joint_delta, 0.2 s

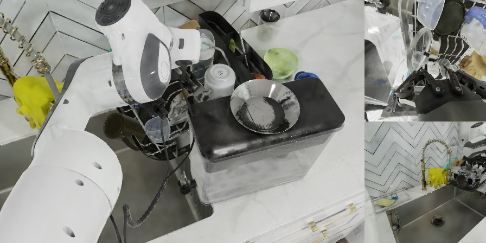R joints 43 39 -30 -68 -4 124 51, 782 253 167, 44 -22 -87, 45 89 0, 47. Camera 259 7 832, 51 27 -82, 46 -89 -1

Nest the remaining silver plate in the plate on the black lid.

R502487495448515600565499
